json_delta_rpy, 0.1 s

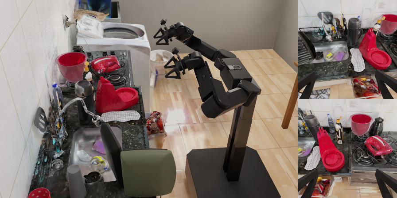R 571 -232 493, 90 4 -43, 5 -100 0, 99. L 561 185 496, 90 -7 -43, -7 -100 1, 99. Base. Camera 782 1632 1317, -7 -82 -56, -100 9 0

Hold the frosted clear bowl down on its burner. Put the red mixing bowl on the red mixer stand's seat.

{"base": {"forward": 4.7, "left": -1.6, "turn_left": 0.1}}
